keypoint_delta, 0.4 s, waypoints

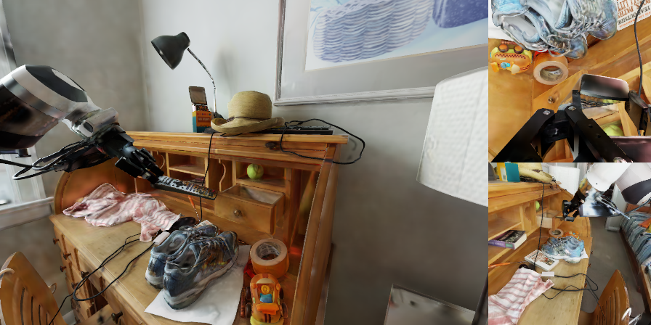R -260 141 490, 65 74 17, -16 -8 98, 50. Camera 438, 0 19 98, 100 -1 0

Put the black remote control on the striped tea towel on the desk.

R325559527506484537518492461
